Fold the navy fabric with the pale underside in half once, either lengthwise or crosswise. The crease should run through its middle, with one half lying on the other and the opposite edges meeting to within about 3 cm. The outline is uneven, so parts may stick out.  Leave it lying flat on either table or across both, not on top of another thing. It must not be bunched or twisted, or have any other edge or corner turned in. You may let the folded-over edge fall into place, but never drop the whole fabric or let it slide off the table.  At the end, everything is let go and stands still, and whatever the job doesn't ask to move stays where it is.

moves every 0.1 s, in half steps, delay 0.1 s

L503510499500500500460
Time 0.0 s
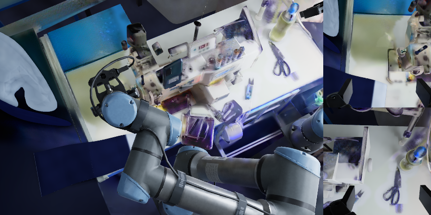C569 R634716427478587543589499546087 L461719341481588544590498544088

L504520495500500500460
L510548491500500500460
L513568488498500499464
L521600482494502498481
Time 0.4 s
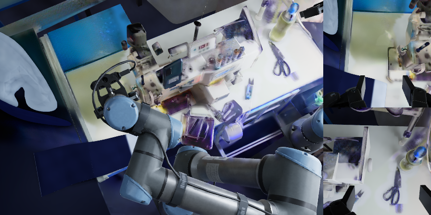C569 R634716427478587543589499546087 L462724340481588543590497544051

L525618479492502497488
L528634476488504498500
L528636476484504496500
L528638476481508495500
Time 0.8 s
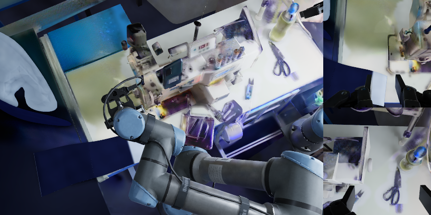C569 R634716427478587543589499546087 L467750336484591537590499543035

L528638476479508493500
L525640477476508491500
L525640477472508490500
L525642479470508489500
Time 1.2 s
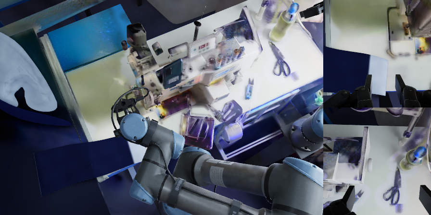C569 R634716427478587543589499546087 L471772332490596526592500539035

L523642478470508489500
L521640482472508490500
L519638483474508490500
L515624488481506493500
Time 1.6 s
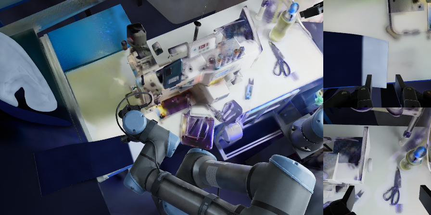C569 R634716427478587543589499546087 L475798328497600507594500534035

L510612489487504495500
L506586494494502498500
L503572497
L502546501
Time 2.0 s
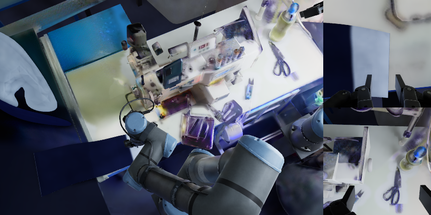C569 R634716427478587543589499546087 L477818326500600500595500532035

L502532501
L502512501
L500506500
hold
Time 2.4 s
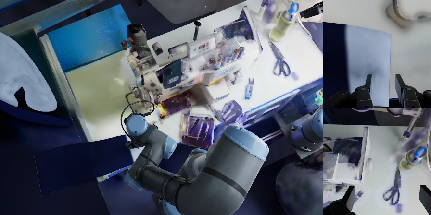C569 R634716427478587543589499546087 L477823326500600500595500532035

hold
L502500501
L502502501
L503504503
L503504503
L505504504
L504504501
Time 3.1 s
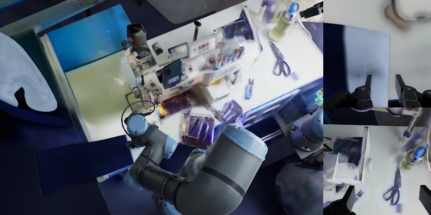C569 R634716427478587543589499546087 L478823327500600500595500532035

L504504501
L504504501
L502504501
L502504501
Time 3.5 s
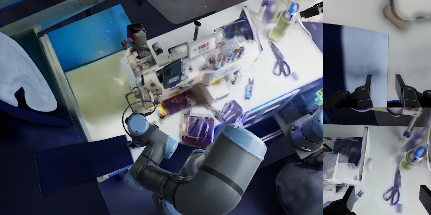C569 R634716427478587543589499546087 L478824327500600500595500532035

L500506500
L500506500
L500506500
L500504500
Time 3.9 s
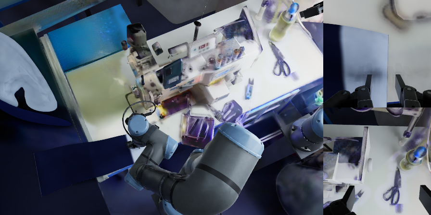C569 R634716427478587543589499546087 L478825327500600500595500532035

L500506500
L500506500
L500506500
L500506500
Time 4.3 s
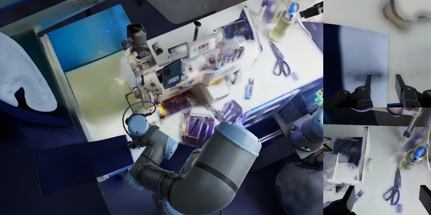C569 R634716427478587543589499546087 L478826327500600500595500532035

L500506500
L500506500
L500506500
L500506500
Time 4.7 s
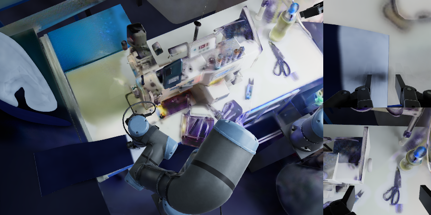C569 R634716427478587543589499546087 L478827327500600500595500532035

L500506500
L500506500
L500506500
L500500500
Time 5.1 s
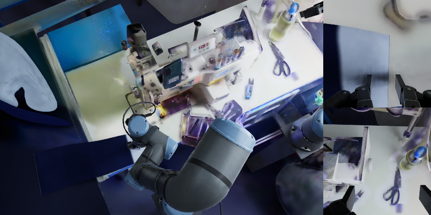C569 R634716427478587543589499546087 L478828327500600500595500532035

L500500500
hold
hold
L500500500500500500465
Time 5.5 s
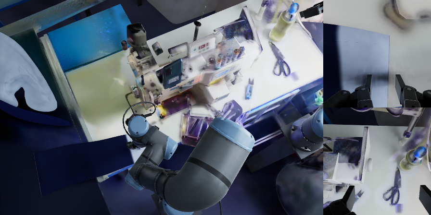C569 R634716427478587543589499546087 L478828327500600500595500532035

L500500500500500500465
L500500500500500500465
L503496499500500500479
L500498500500500500491
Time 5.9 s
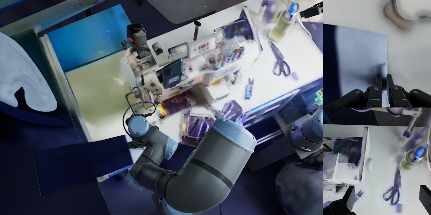C569 R634716427478587543589499546087 L478828327500600500595500532009

L500496500500500500491
L500500500500500500491
hold
L498488499
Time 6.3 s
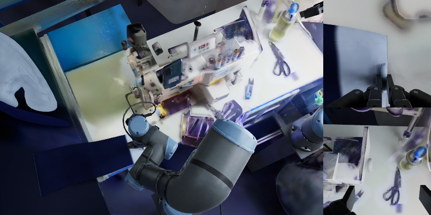C569 R634716427478587543589499546087 L478827327500600500595500532009

L498478499
L492446499
L487426500
L472392494
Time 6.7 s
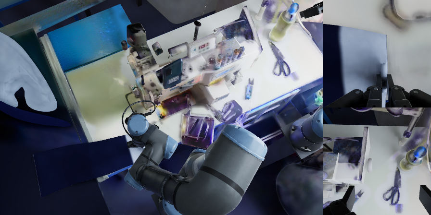C569 R634716427478587543589499546087 L478822327500600500595500531009

L461378490498500499492
L440366485496502499492
L430370481494502498491
L413382477496504499491
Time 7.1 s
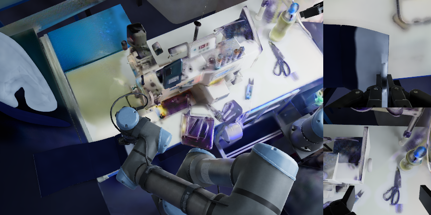C569 R634716427478587543589499546087 L468797324501600498595500531009

L405390474496504499492
L389404471498504495491
L384412469499502491492
L374430465501502485492
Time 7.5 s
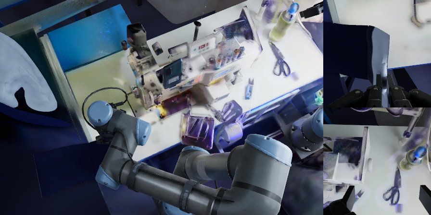C569 R634716427478587543589499546087 L452780320503600496596498529009

L370442466504502484492
L362462463505502481492
L360472462506502479492
L360496462507504475492
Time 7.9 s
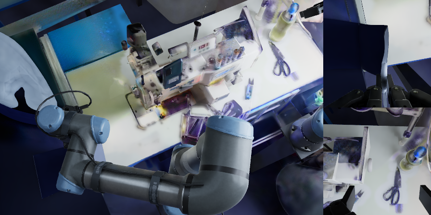C569 R634716427478587543589499546087 L424769313516599498595485527009

L360510462507504475492
L362534463508502473492
L364542464507502475492
L370562466510502474492
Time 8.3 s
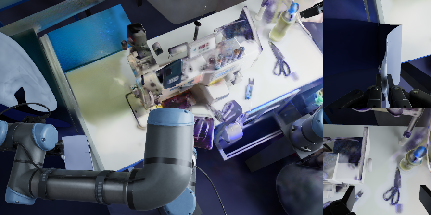C569 R634716427478587543589499546087 L399773306532595502592469524009

L376570468509502476492
L386588469509500476492
L391594471506502477492
L405608474507502479492
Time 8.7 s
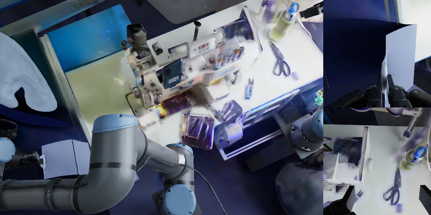C569 R634716427478587543589499546087 L379786301544589506587456522009

L413614477507502481492
L435616481507500486492
L446610485506500489492
L467598492505500493492
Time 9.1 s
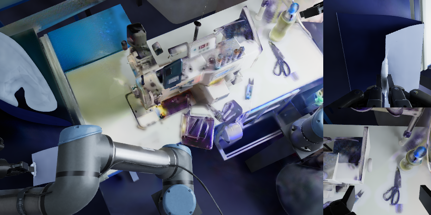C569 R634716427478587543589499546087 L364808296554583510581445519009

L472588494
L484570496503500497492
L489558496
L494540498
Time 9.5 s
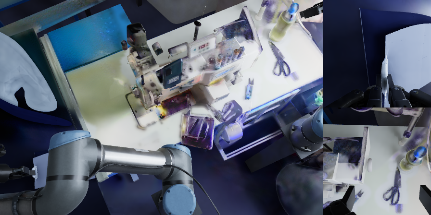C569 R634716427478587543589499546087 L360822295556582511580442517009

L496528499
L500514500
L500506500
hold
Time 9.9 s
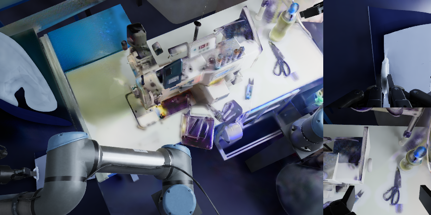C569 R634716427478587543589499546087 L360825295556582511580443517009

hold
hold
L500502500500500500518
L498500499500500500518
L496490501500500500518
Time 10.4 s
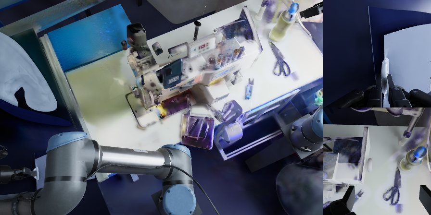C569 R634716427478587543589499546087 L360825295556582511580443517013

L494482500500500500509
L490456498499500508516
L488436498497500514516
L491400497494502528540
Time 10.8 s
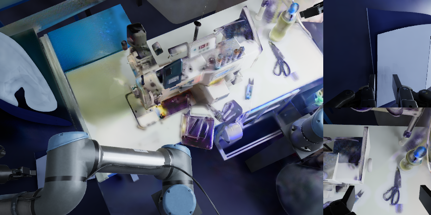C569 R634716427478587543589499546087 L358819295553584511582446518039

L496386499493502536540
L508372503492502540540
L514372503493500536532
L521386506495500526519
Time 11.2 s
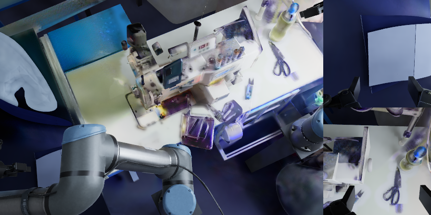C569 R634716427478587543589499546087 L358801295536593507591463519076

L521398506497500520505
L519422505498500512500
L518434502497500508500
L514456503
